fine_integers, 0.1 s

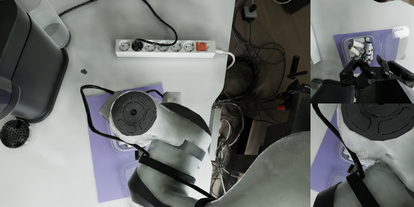R 593 18 83, 2 3 -100, -36 93 2, 56. Camera 537 54 798, 6 -19 -98, -95 -31 0
59298,1754,8256,-5775,30641,441,5576

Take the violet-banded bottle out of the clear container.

58900,1580,8819,-5683,30927,-76,5590
